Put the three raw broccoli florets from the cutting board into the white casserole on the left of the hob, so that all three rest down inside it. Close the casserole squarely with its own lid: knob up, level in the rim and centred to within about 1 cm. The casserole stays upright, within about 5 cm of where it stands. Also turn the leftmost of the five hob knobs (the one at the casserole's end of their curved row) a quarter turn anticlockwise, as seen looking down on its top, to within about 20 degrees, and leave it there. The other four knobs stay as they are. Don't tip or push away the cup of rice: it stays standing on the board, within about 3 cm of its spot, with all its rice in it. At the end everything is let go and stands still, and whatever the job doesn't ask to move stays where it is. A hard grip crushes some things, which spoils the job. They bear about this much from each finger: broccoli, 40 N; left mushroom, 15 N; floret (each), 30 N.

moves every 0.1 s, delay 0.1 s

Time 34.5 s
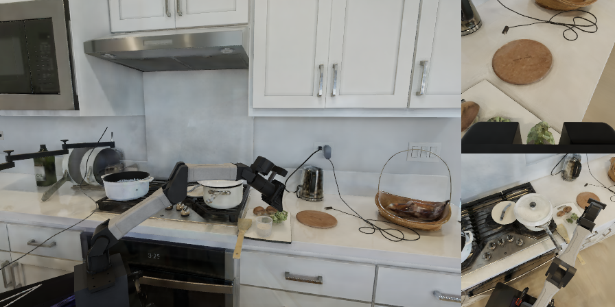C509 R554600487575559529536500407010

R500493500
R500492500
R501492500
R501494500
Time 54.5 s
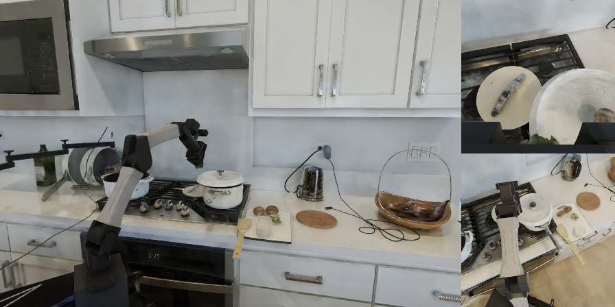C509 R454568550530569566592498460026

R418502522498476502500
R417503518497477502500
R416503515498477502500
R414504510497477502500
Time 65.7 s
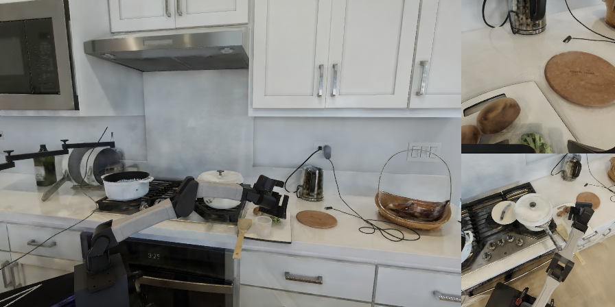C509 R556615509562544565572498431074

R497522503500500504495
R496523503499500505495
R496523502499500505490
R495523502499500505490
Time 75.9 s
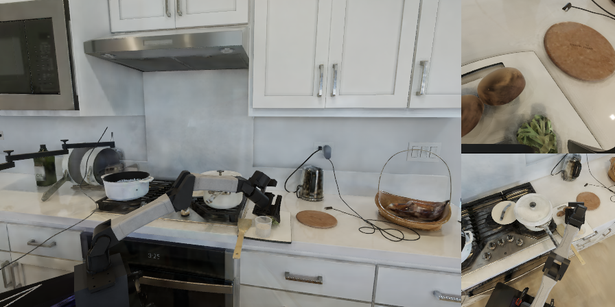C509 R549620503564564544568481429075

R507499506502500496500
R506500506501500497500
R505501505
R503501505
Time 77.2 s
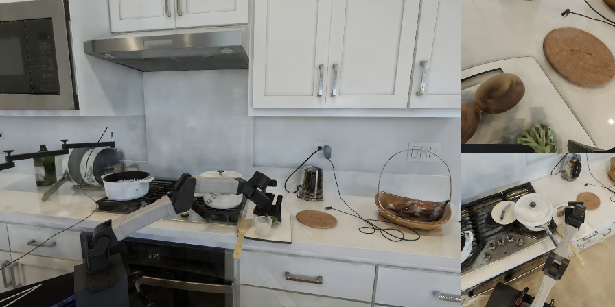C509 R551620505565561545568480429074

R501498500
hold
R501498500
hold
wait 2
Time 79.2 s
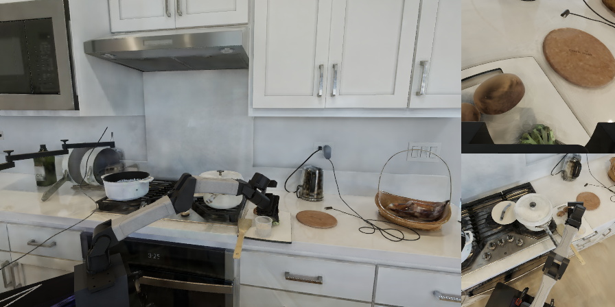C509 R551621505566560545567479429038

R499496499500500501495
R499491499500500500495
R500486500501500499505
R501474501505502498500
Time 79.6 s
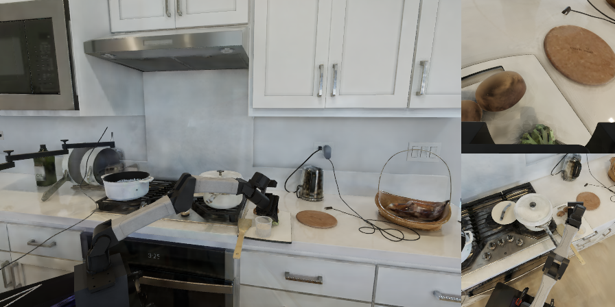C509 R550621505564563544568480429038

R501461501508504497500
R501454501510505497500
R502452502512505497500
R504466502510504497500
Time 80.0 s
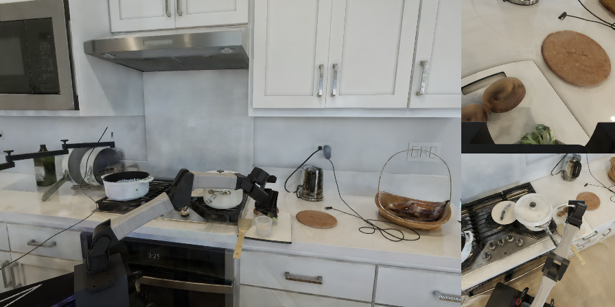C509 R549611505566560545565483426038

R503484501507503499500
R503499500504502500500
R504505500503501500500
R504504500503501499500
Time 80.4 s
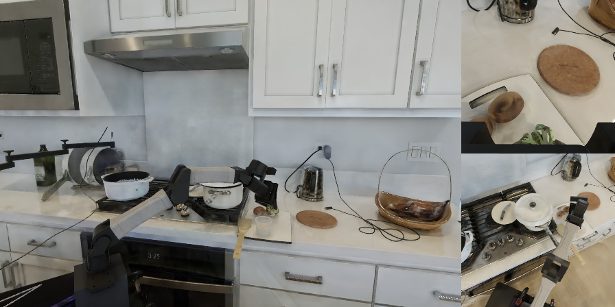C509 R549606505567558546564485424038

R505502500503501499500
R506498500503501498500
R507491501503500497500
R506491501502500497500
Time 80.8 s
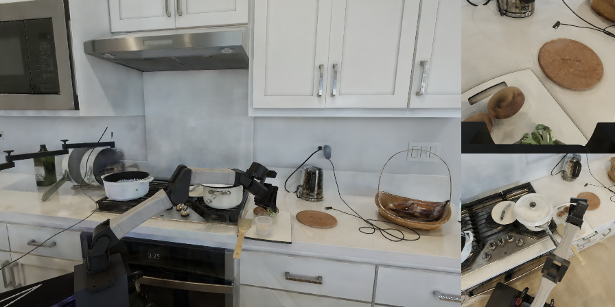C509 R549608505567559546563487424038

R504493502502500497500
R503495503
R501498502
hold
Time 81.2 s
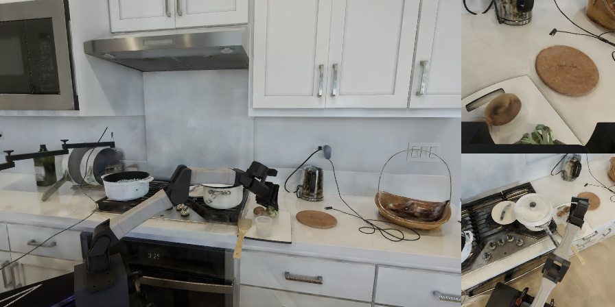C509 R550606505569555547563487423038

R498503500
R497503500
R497503500
R497503500
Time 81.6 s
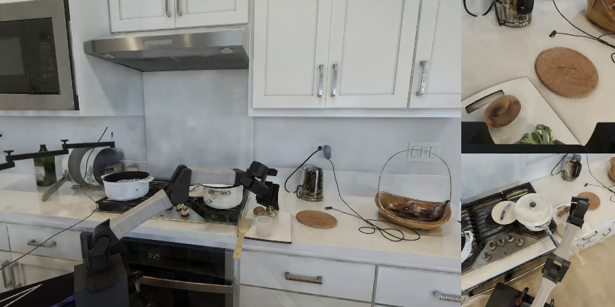C509 R550606505569555547563487423038

R498501500
R499497501
R499496501
R500496501
R500496500
R500497500
R500497500
R496489500502501501500
R492481500504503503500
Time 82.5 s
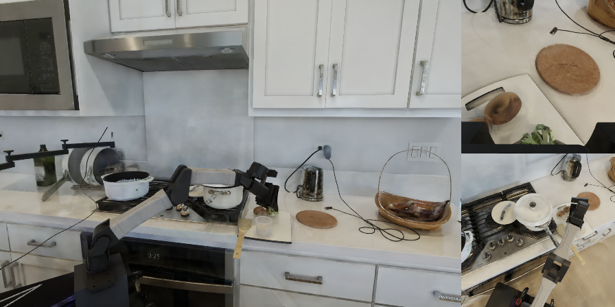C509 R550607505568556547563487423038

R482465497506506506500
R473453493508509509500
R461448484505511511500
R452449477501512513500
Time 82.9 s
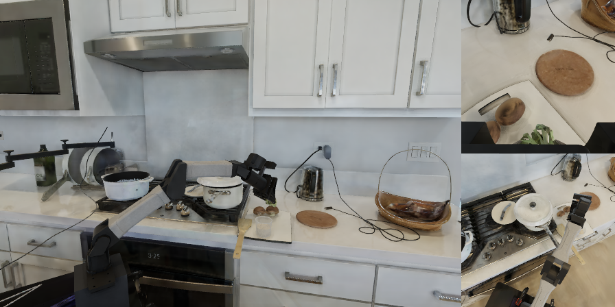C509 R544591504569555547558496419038

R442459473497511515500
R436470471493511517500
R432486487491506517500
R433497502491501516500
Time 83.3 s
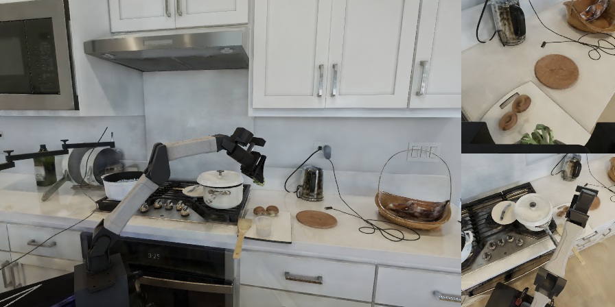C509 R527567496569559541551500414038

R433508527492494513500
R434514545492489511500
R434515554494486508500
R436512557495485505500
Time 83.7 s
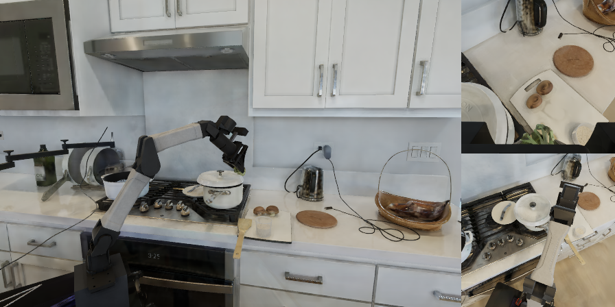C509 R505563510560566546561500420038

R437509554496486504500
R439507551497487502500
R438512550496488502500
R437515549496489502500
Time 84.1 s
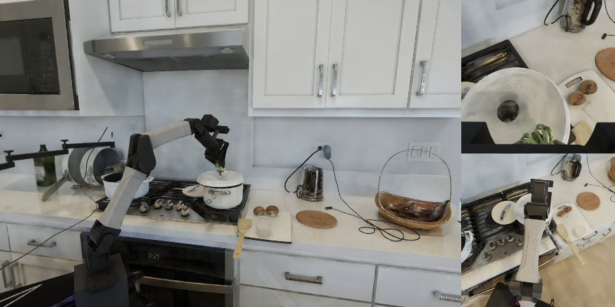C509 R483562529550566556575500433038

R434518547496489503500
R433521544495490503500
R431522540495490503500
R430524537494490502500
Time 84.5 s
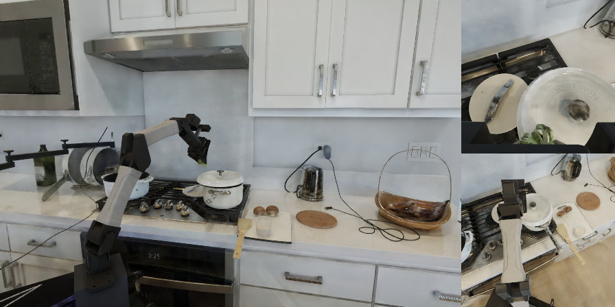C509 R459562545539567563584501446038

R427525533494490502500
R426527531493490502500
R424528526493491501500
R424530524493491501500
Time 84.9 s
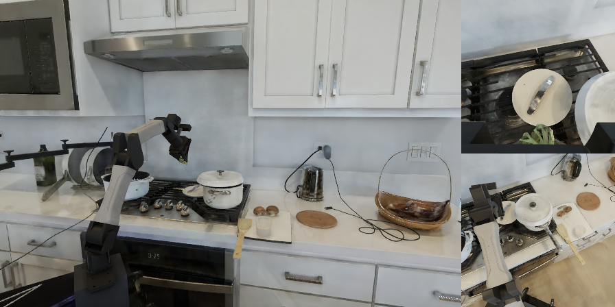C509 R432562556529567568592501460038

R423530520493491500500
R422532517493490500500
R424536517493491499500
R426540518494492499500
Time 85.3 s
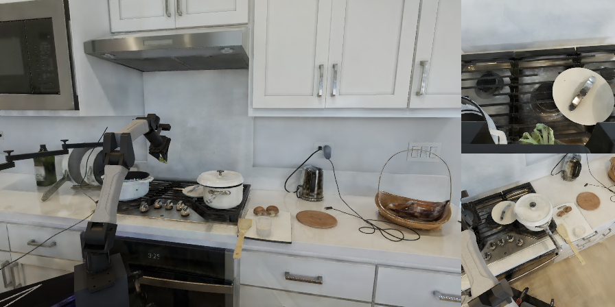C509 R403562561518567572597501475038

R431549528496494498500
R436555538498496497500
R439561547501498497500
R441562550504499497500
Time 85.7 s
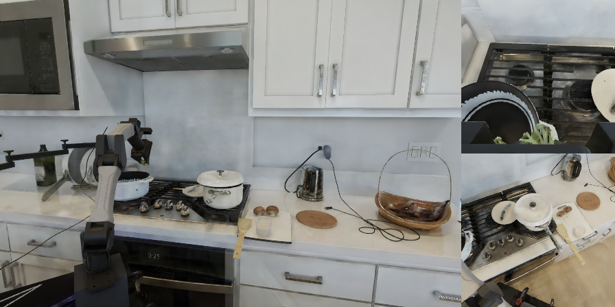C509 R379572567511568573599499485038

R451562545504500498500
R460560540504501499500
R479562534501502500500
R492565529498503500500
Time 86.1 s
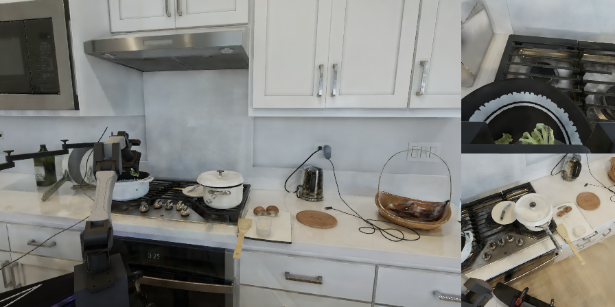C509 R362588576509567574599499489038

R501563522496503500500
R504561518495503500500
R506550513495503500500
R505541511496502500500
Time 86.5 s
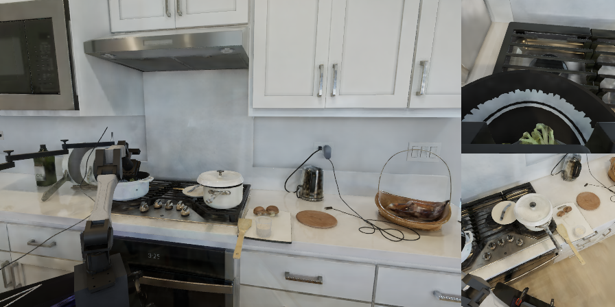C509 R362600579510570571599498488038

R504531509498502500522
R503526506498501500522
R503525506498501500514
R503526505
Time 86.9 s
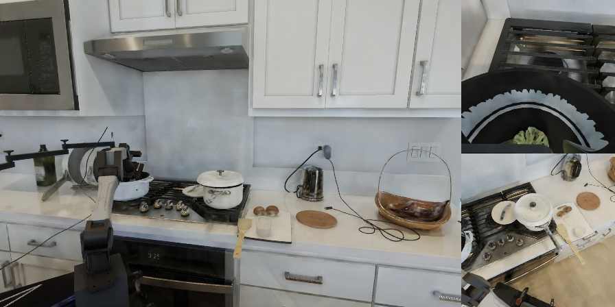C509 R362601580510569571599499487059

R503527504497501500500
R503527504497501500500
R503527504497501500500
R503525502496501499500
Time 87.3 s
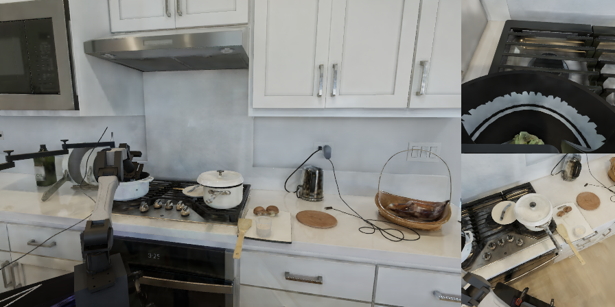C509 R362603582510569572599499487059

R502518499497500499500
R501507498
R500497499
R500493500
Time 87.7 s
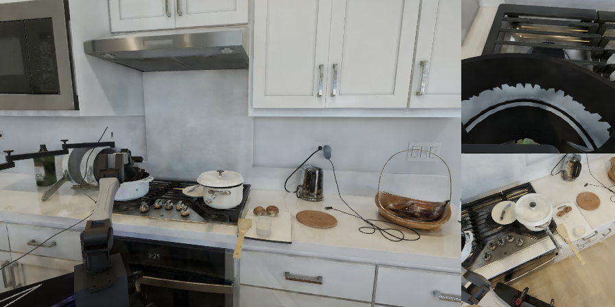C509 R363610581511572569599498486059

R500491500
R500491500
R500491500
R500492500
R500492500
R500492500
R500492500
R500492500
R500493501
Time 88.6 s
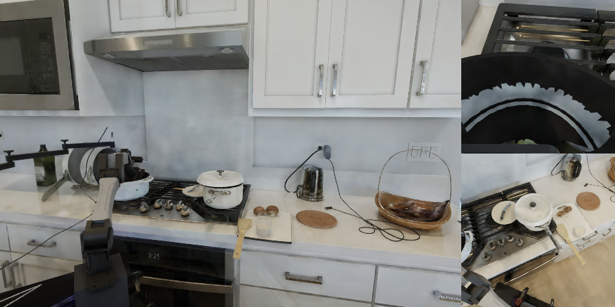C509 R363609581511571569599498486059

R500496501
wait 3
R500491500501500500500
R499482499502500500500
R499464496505500499500
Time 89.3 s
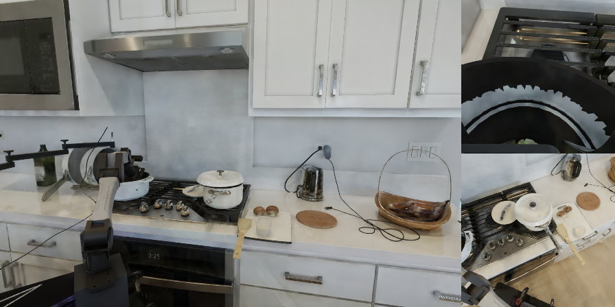C509 R363608581511571570599499486059

R499446493508500499500
R508434486508501498500
R518433481506502498500
R536447473500503498515
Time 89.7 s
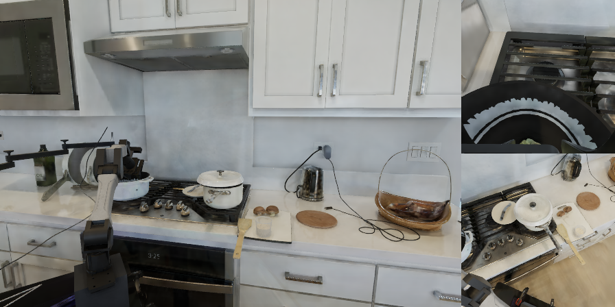C509 R364587580510563577599501487059

R551466466493504498515
R566484459487506498508
R571493456484506499500
R570499458486506500500
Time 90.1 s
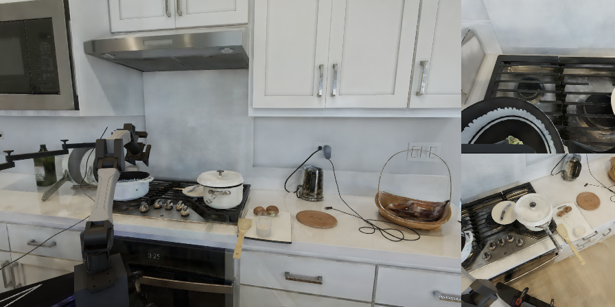C509 R383571572516562577598501479074

R566500463489506501500
R567504472494506501500
R570505482499507501500
R574506485503508500500
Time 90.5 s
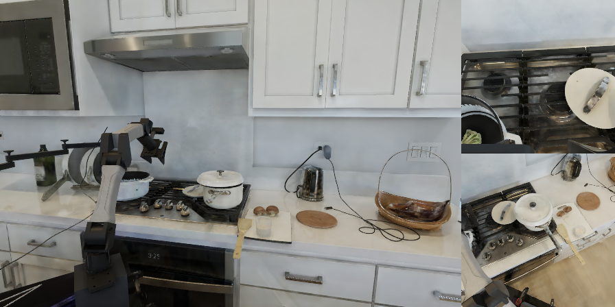C509 R407568562523566571595500469074

R575502489507509499500
R574498487509509498500
R572492486511508497500
R570491481512508495500
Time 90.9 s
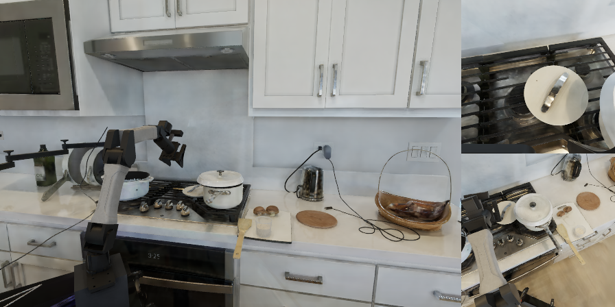C509 R435569555534563570590501456074

R570491477512508494500
R568493471511508494500
R566493469510509493500
R561494466510508493500
